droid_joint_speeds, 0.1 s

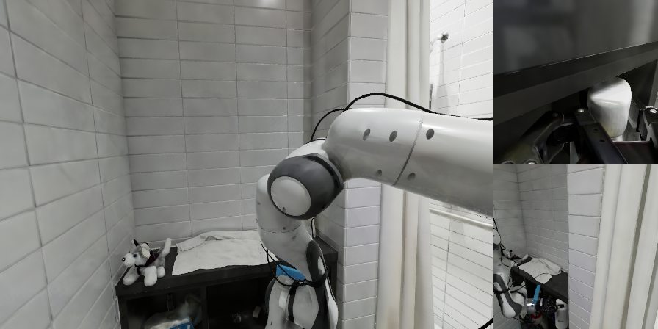R joints 19 74 -14 -104 -93 106 -3, 524 -224 200, 32 -95 -1, -95 -32 1, 40. Camera 89 417 721, 79 -60 -10, -61 -79 -3

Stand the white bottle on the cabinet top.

[0.11, -0.09, 0.15, -0.20, 0.12, -0.15, 0.11, 0.99]
